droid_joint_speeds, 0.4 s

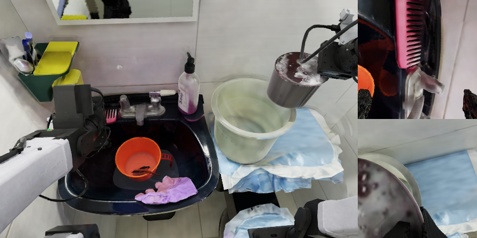R joints -22 81 76 -53 -8 -4, 342 -338 321, 54 -6 -84, -24 -97 -8, 9. L joints -2 65 27 -3 -7 -95, 322 238 204, 75 9 -66, 66 6 75, 85. Camera -52 52 667, 61 -6 -79, -8 -100 1

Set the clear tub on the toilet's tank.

[-0.26, 0.29, 0.22, 0.04, -0.06, -0.10, 1.00, -0.06, 0.32, -0.04, 0.30, -0.10, -0.30, 0.00]
